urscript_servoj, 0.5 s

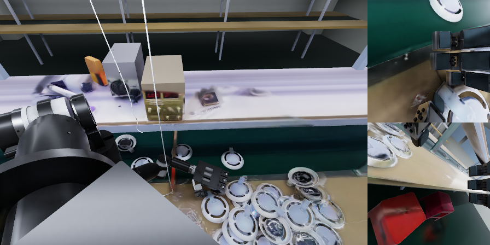R joints 106 -70 -123 -34 97 -92 -13, 532 -477 151, 64 21 -74, -17 98 13, 114, tips -112 -40 144, -162 -174 130, -136 -196 131, -110 -215 122. L joints -86 -73 -111 48 -102 -76 -36, 439 194 13, 11 16 -98, 84 -54 0, 0, tips -113 72 126, -104 105 119, -56 91 106, -36 110 100. Torso joints 109. Base. Head 39 43. Camera 27 38 895, 57 46 -68, 63 -78 0
servoj([1.8477, -1.2247, -2.1540, -0.5927, 1.6877, -1.6047, -0.2296]) # right
rq_move(0) # right
set_thumb([-0.112, -0.040, 0.144]) # right
set_index([-0.162, -0.174, 0.130]) # right
set_middle([-0.136, -0.196, 0.131]) # right
set_ring([-0.110, -0.215, 0.122]) # right
servoj([-1.5073, -1.2803, -1.9341, 0.8388, -1.7782, -1.3251, -0.6330]) # left
rq_move(255) # left
set_thumb([-0.113, 0.072, 0.126]) # left
set_index([-0.104, 0.105, 0.119]) # left
set_middle([-0.056, 0.091, 0.106]) # left
set_ring([-0.036, 0.110, 0.100]) # left
set_torso([0.109])
set_base([0.000, 0.000, 0.0000])
set_head([0.6789, 0.7485])

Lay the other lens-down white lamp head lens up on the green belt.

set_middle([-0.136, -0.195, 0.131]) # right
servoj([-1.3987, -1.2724, -1.9552, 1.1658, -1.7515, -1.2802, -0.8352]) # left
set_base([0.000, 0.000, -0.0003])
